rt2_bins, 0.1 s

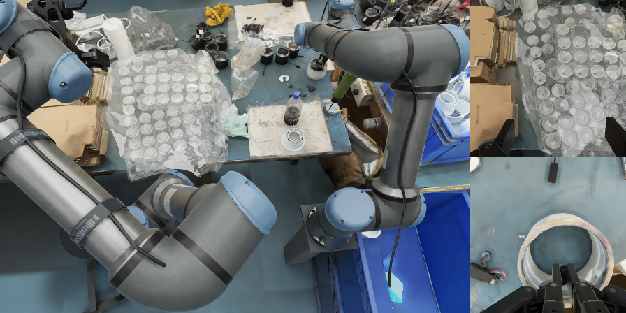R 690 -433 43, 0 0 -100, 79 -62 0, 9. L 373 363 430, 49 0 -87, 0 -100 0, 88. Camera -194 24 961, 46 -3 -89, -9 -100 -1

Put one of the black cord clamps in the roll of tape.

0 128 128 126 128 128 128 230 128 128 128 128 128 128 0
